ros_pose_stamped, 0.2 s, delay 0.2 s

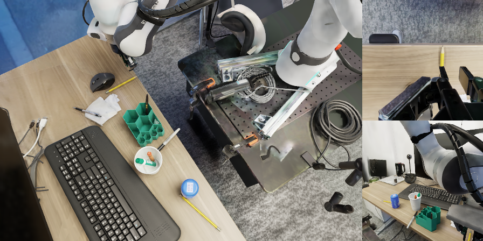R 530 -312 98, 0 0 -100, -8 100 0, 25. Camera 607 241 863, -17 -32 -93, -88 48 0
pose: {position: {x: 0.5299, y: -0.3116, z: 0.0981}, orientation: {x: 0.039, y: -0.999, z: 0.002, w: 0.000}}
gripper: {position: 0.0245}

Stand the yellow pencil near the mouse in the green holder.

pose: {position: {x: 0.5352, y: -0.3139, z: 0.0394}, orientation: {x: 0.039, y: -0.999, z: 0.002, w: 0.001}}
gripper: {position: 0.0244}
